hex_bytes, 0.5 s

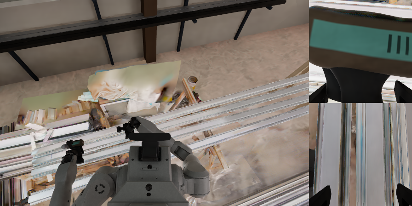R -229 1262 495, -48 86 -14, -30 -1 95, 74. L -616 1306 375, -21 82 54, 92 -2 39, 72. Camera 2291, 1 84 54, 100 -1 0

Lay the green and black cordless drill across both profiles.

8008008008008008002B182651C7FD789870870A72
